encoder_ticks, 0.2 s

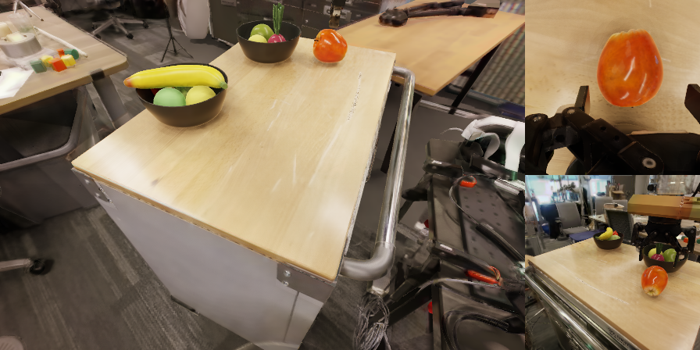R joints -17 12 -10 -112 3 125 -42, 532 -267 96, -1 0 -100, -22 97 0, 87. Camera 407 443 300, 27 -62 -73, -91 -40 0
1852,2188,1933,769,2080,3465,1569,87

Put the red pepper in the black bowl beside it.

1852,2190,1934,769,2083,3466,1567,87
